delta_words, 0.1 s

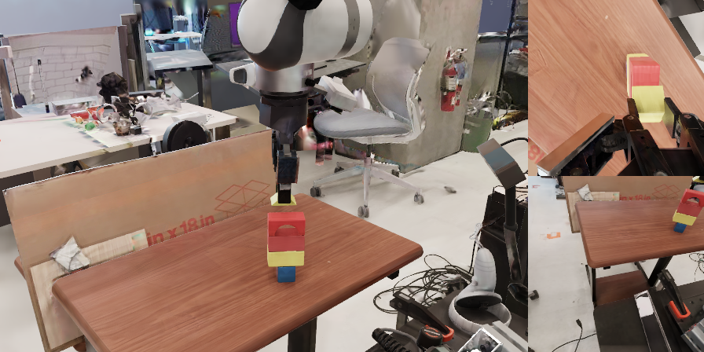R 31 322 745, 1 100 0, 5 0 -100, 30. Camera 484, 0 37 93, 100 0 0

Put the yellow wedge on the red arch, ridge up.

R right 7 up 3 near 3 ccw 1 close 30
